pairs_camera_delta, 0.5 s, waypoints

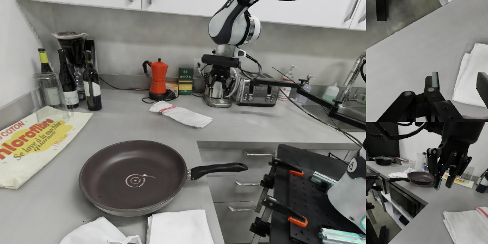R 147 -115 874, -9 90 43, -91 -24 32, 47. Camera 470, 8 -89 -45

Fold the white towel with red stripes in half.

position x=-21 y=+22 z=+60 rotation rx=+0.2 ry=+13.4 rz=+6.0 grip=+1
